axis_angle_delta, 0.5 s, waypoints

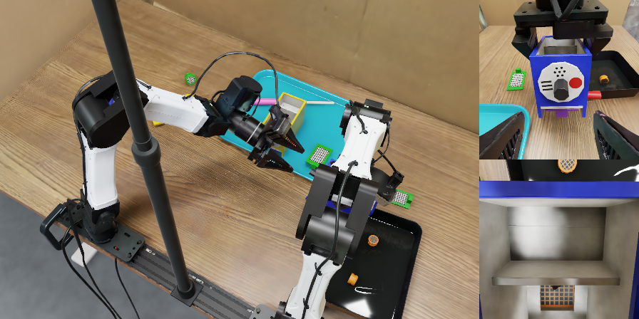R 325 -209 136, -3 -2 -100, -100 -3 3, 70. L 324 -74 175, 3 -95 -30, -100 -3 2, 56. Camera -259 -285 1067, 48 29 -83, 51 -86 -1

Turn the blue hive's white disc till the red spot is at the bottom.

right position: 0.0 0.0 0.0; rotation: -0.51 -0.48 -0.71 0.1; gripper: 2.8
left position: -0.8 -1.6 -1.7; rotation: -0.43 0.88 0.20 4.0; gripper: 4.1
